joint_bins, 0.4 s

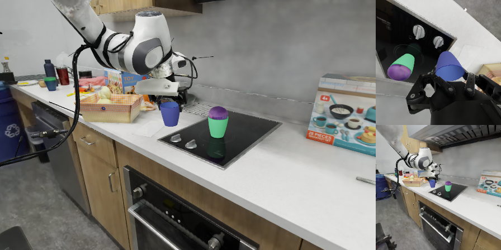R joints 2 22 11 -110 4 156 -17, 706 178 107, 39 19 -90, -44 90 0, 77. Camera 163 -372 351, 70 60 -37, 65 -76 0

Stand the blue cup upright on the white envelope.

135 140 136 145 125 121 120 109
